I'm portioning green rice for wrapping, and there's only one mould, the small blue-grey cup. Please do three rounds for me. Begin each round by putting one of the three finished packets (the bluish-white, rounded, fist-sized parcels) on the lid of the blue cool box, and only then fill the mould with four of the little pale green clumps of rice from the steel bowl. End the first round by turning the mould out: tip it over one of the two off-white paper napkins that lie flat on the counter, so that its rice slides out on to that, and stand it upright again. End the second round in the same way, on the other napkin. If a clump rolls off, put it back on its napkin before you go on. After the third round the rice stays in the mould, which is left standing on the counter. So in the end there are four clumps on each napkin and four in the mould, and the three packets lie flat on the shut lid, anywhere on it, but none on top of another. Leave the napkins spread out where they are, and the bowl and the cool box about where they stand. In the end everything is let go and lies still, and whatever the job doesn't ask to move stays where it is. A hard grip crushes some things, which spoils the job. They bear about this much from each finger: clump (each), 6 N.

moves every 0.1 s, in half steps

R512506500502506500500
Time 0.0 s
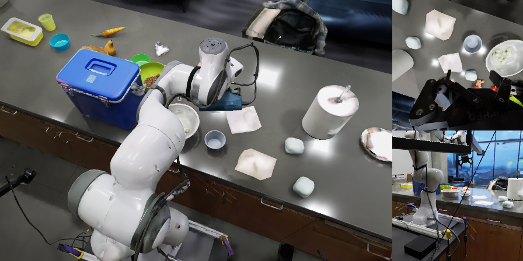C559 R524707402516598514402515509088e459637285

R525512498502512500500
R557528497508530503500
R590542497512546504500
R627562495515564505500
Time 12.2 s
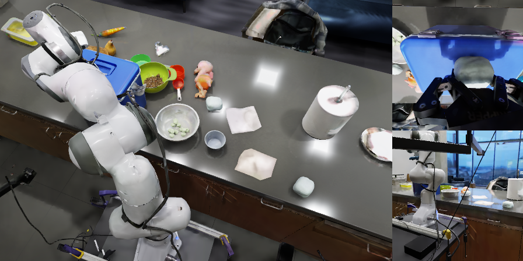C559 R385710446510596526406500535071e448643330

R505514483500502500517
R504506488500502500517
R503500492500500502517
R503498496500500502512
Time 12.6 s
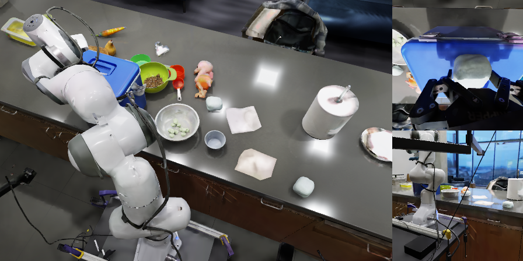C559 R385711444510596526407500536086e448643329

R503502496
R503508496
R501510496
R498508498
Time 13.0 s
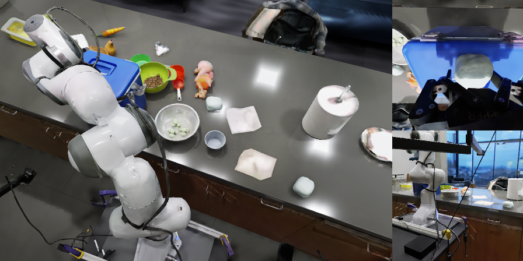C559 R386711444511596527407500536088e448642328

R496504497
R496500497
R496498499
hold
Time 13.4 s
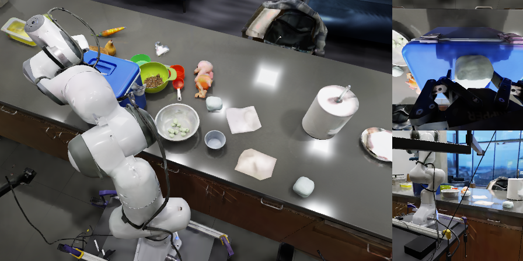C559 R386712444510596526407500536088e448642328

R497484495
R495468493
R492434485
R490404476
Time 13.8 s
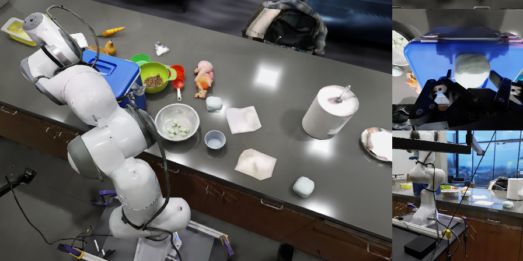C559 R385709443509596527407498536088e449642327

R498388463496498497460
R503382456494498497460
R543410446492494497460
R577438440490492498460
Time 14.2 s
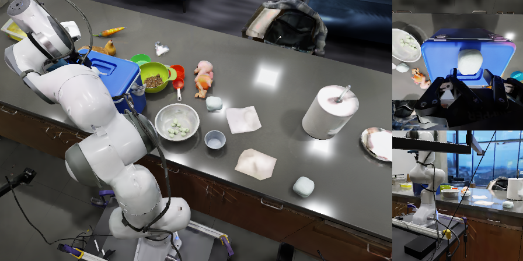C559 R386693438508596527407498536065e449640322

R624480439488490500468
R661512435486490498478
R678548440486490498488
R676570444488488498500
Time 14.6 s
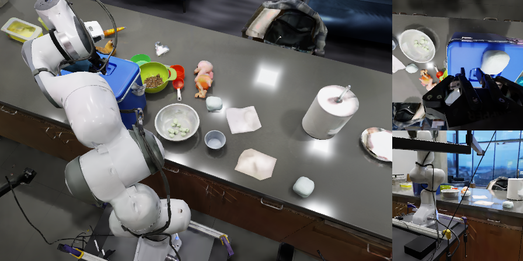C559 R409692431506598520405499531033e454637309

R663592456488486500500
R654604465486484502500
R642616477486482502500
R634620486488482502500
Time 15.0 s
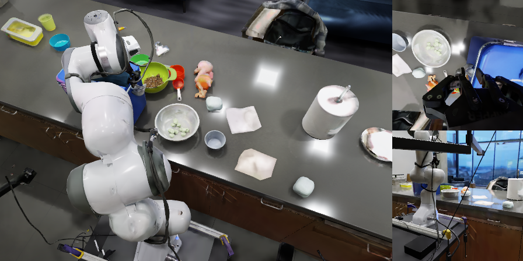C559 R431704427504599514404500526033e458636301

R627624495489482502500
R622626498489484502500
R619626504489484502500
R616628509488484502500
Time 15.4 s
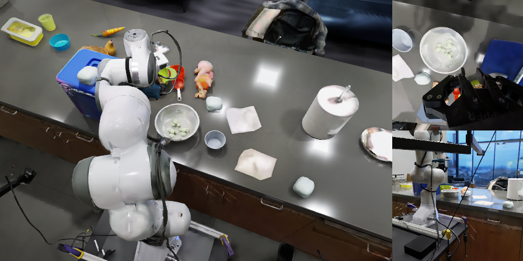C559 R455726425501600507402500520033e460636303

R613630515486482502500
R610632518486482502500
R588626521489486502500
R567620521494490501500
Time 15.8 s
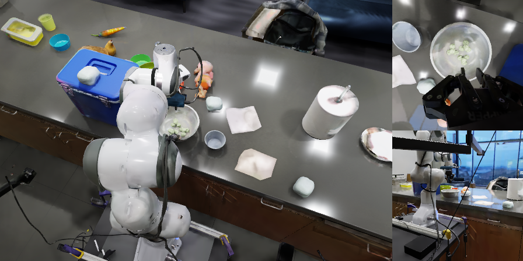C559 R473745426500600502401500514033e463637312

R536594518496492499500
R512568514496492499500
R498538514498494500500
R494516513500494500500
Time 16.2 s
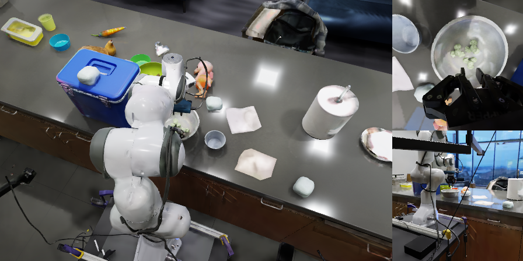C559 R476756426499600500401499513033e464638319

R494504513
R494502511
R494502509
R494502509
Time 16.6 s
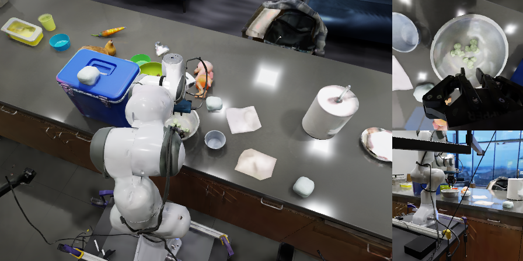C559 R476756427499600500401499513033e464638319

R494502509
R495502507
R495502507
R497502508
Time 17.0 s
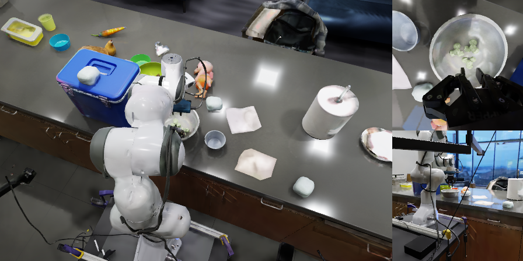C559 R476756427499600500401499511033e464638319

R501500508
R501500506
R502498502
hold
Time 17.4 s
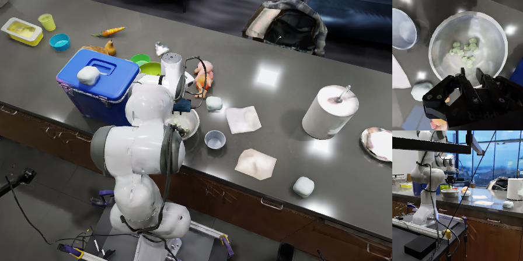C559 R475756428499600501401499511033e464639320

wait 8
R508512489498498498500
R517524481498496498500
R533550463498490498500
R547572449498484498500
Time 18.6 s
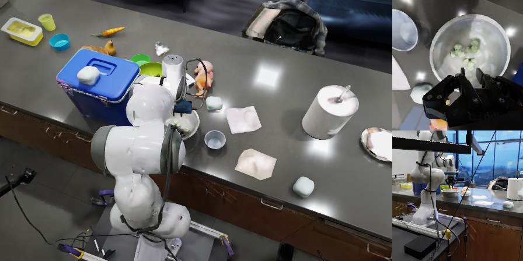C559 R477759426499600499400499508033e465639320

R548572453502486498500
R541562460502488498500
R526538476504492499500
R514518490504494499500
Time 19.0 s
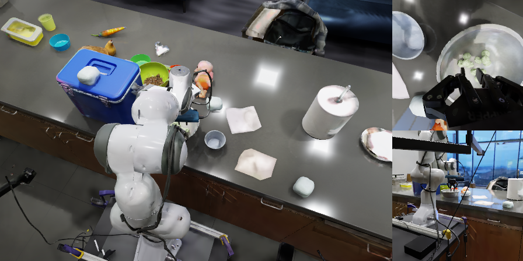C559 R482767420499600498400499503033e466639321

R507508497504498499500
R504504499
R504504499
R504504499
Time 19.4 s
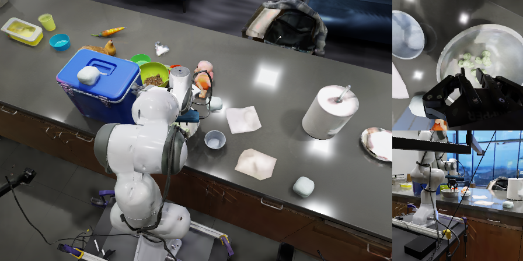C559 R483767420499600498400499503033e466639321

R505504497
R505504497
R503500496
hold
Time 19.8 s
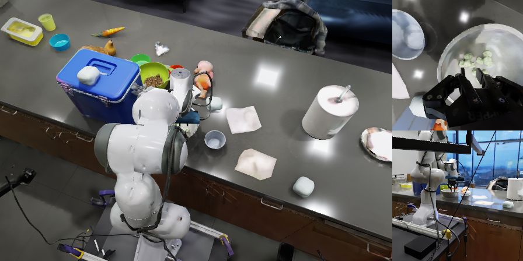C559 R483768420499600499400500503033e466639321

hold
R500496498
R500496498
hold
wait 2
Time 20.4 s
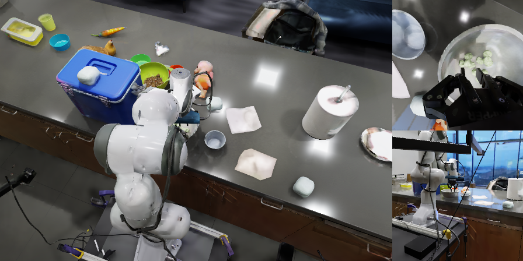C559 R483768420500600500400500502033e466639321

hold
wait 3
R498512498500486500500
R499522494500472500500
R499534496500468500500
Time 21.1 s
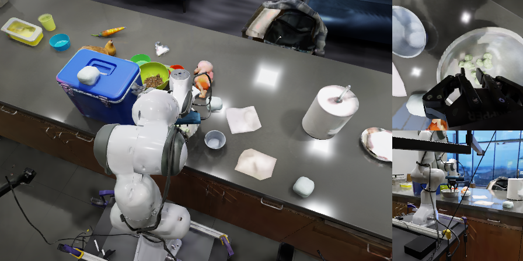C559 R483768419500600500400500497033e466639321

R500544500500472500500
R501548504500482500500
R503550509500490500500
R503548509
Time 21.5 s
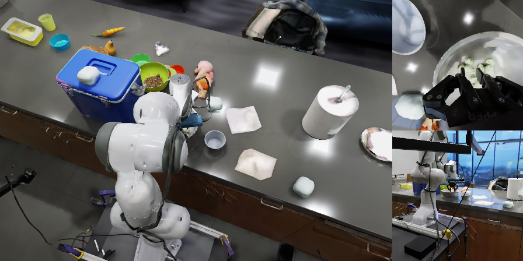C559 R483774418500600500401500485033e466639323

R503542509
R501536508
R501528508
R501522508
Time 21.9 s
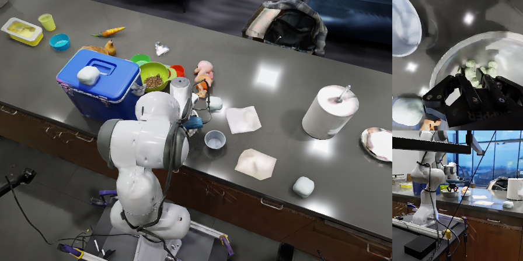C559 R483778417500600500401500484033e466640325

R501518508
R501514508
R503514509
R503512509
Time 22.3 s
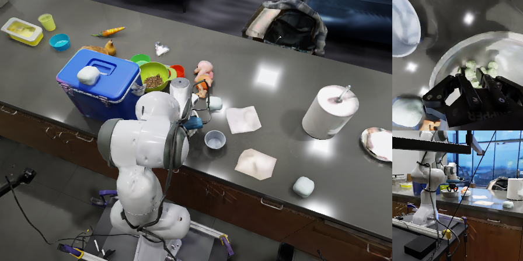C559 R483778417500600500401500484033e467640326

R503512509
R501512508500500500491
R501508508500500500491
R501504508500500500493
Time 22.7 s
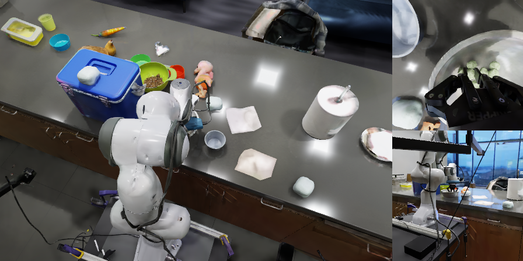C559 R483780418500600500401500484024e467641327

R499500508
R499498506
R499498506
hold
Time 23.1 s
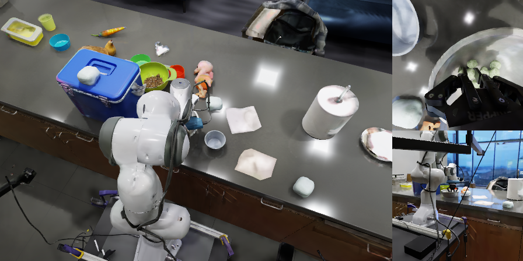C559 R483780419500600500401500484024e467641327

hold
hold
hold
R498488498
R498478498
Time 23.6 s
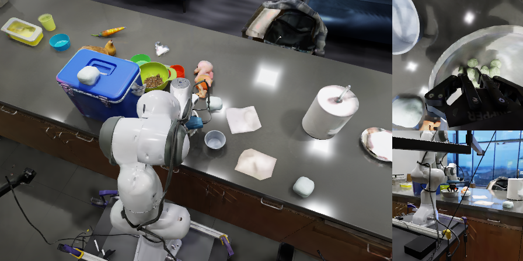C559 R483780419500600500401500484024e467641327

R499442496
R497410491
R515376482
R531354471
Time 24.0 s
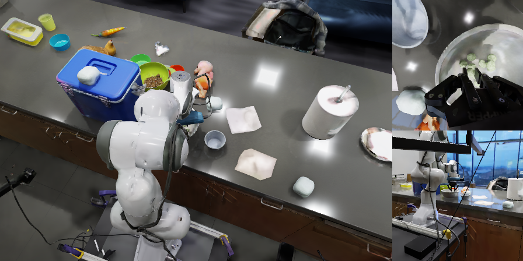C559 R483772421500600500401500484024e466640324

R581380449
R626416428
R658462413
R672492405
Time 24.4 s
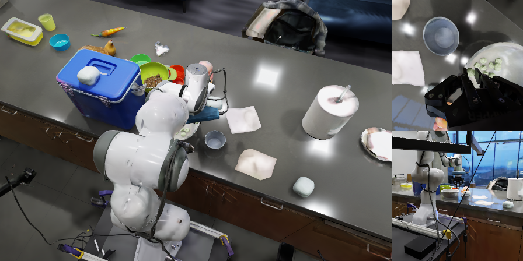C559 R503757414500600501401500485024e468637313

R642530414
R607554429
R556562455
R524564478
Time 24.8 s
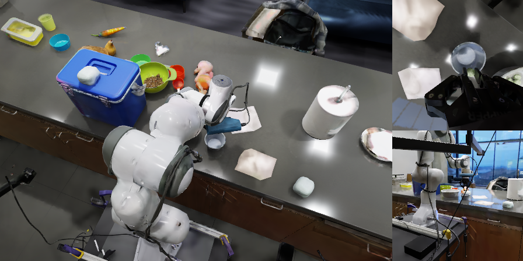C559 R520762404500600499401500485024e471638314

R503546492
R497526495
R496510497
R494500497
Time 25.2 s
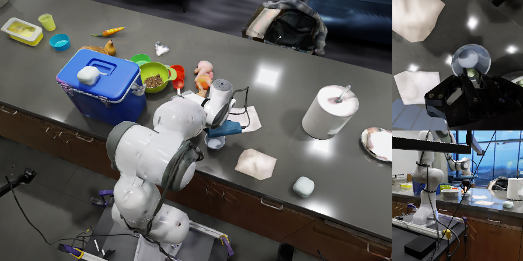C559 R521767404500600498401500484024e472638317

R494498497
R494498497
R495498495
R493498495
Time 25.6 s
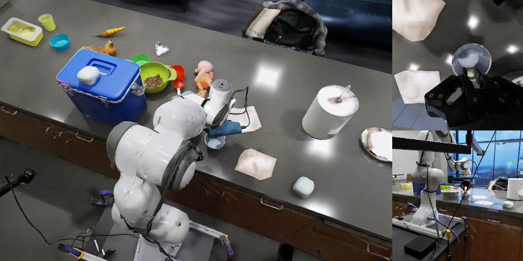C559 R521767404500600499401500484024e472638317

R493498495
R495496495
R497496495
R498496498
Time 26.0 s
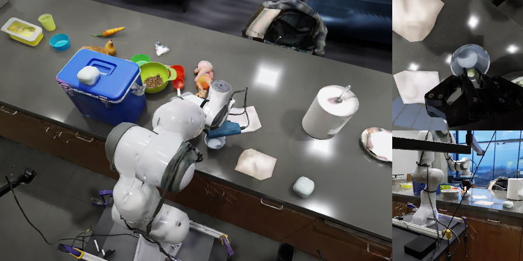C559 R520767404500600500401500484024e472638316

hold
hold
hold
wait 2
R500516502
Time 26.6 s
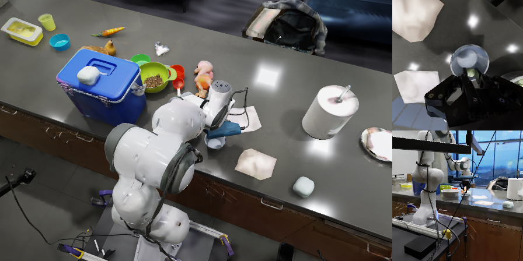C559 R520767404500600500401500484024e472638315

R500528500
R502552502
R504572503
R505574505
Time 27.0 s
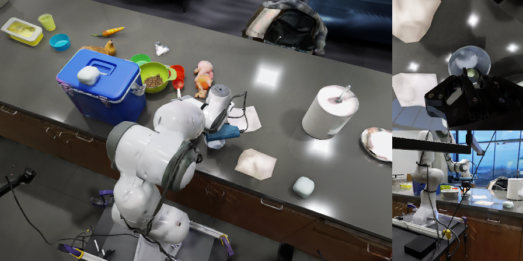C559 R520772403500600501401500484024e472639317

R505566505
R505546507498500500509
R505526509498500500509
R505514509498500500508
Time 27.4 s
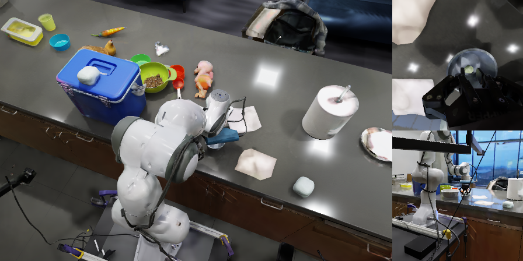C559 R520778403500600500401500485034e474640322

R505506509
R505506509
R505506509
R505506509
R505506509
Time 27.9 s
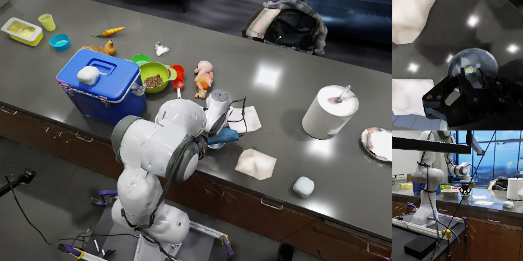C559 R520779403500600500401500485034e474640323

R505504507
R503504505
R500484502
R498466500
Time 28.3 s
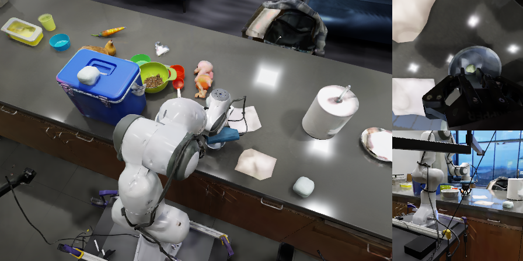C559 R521779404500600500401500484034e474640323

R494422499
R489384494
R471374493500506502500
R457380491498510500500
